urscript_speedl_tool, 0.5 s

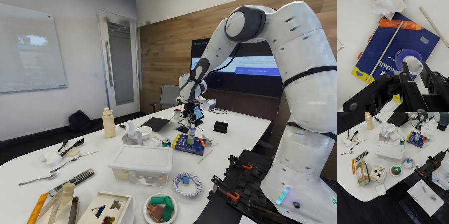R 190 384 917, 26 96 13, 18 9 -98, 23. Camera 621, 1 32 95, 100 -3 0

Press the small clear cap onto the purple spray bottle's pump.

speedl(in_tool([-0.007, -0.002, 0.021, -0.04, 0.02, -0.03]), a=5)
rq_move(254)
